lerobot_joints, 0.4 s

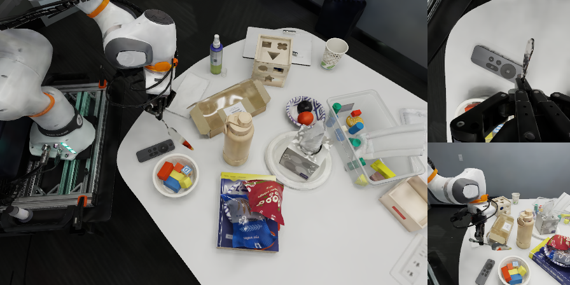R joints -8 -14 16 -162 -8 138 58, 314 9 147, -17 -17 -97, 70 68 -24, 2. Camera 468 -508 918, 3 46 -88, 100 -6 0
{"j1.pos": -8.4, "j2.pos": -14.5, "j3.pos": 15.9, "j4.pos": -161.9, "j5.pos": -8.2, "j6.pos": 137.7, "j7.pos": 58.3, "grip.pos": 2}

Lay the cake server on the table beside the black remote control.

{"j1.pos": -8.8, "j2.pos": -2.0, "j3.pos": 22.7, "j4.pos": -159.8, "j5.pos": -23.6, "j6.pos": 147.9, "j7.pos": 78.7, "grip.pos": 0}
